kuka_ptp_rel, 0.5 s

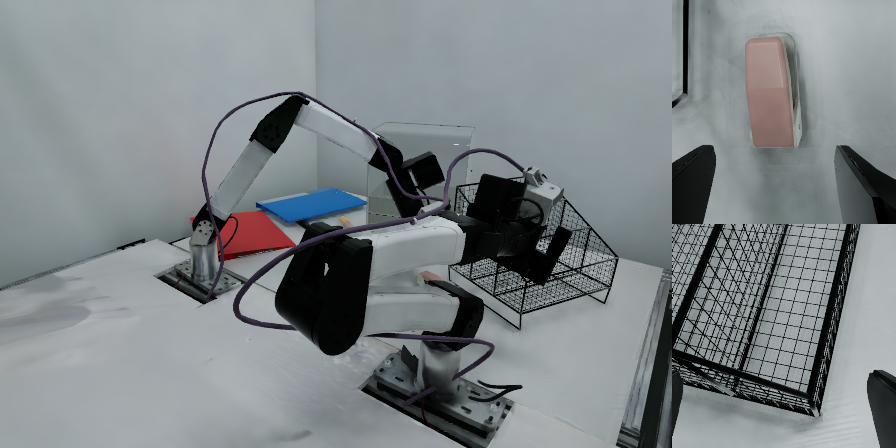R joints -18 19 13 -10 -6 9, 242 -343 161, 95 -14 -29, -20 -97 -17, 90. L joints -46 127 100 -38 25 57, 287 -119 71, -9 -57 -81, -93 35 -14, 57. Camera -548 -538 516, 72 58 -37, 63 -78 0

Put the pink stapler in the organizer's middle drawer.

L: PTP_REL {A1 -0.97, A2 1.61, A3 0.66, A4 1.90, A5 -0.82, A6 -1.85}
L: GRIP(56.4)
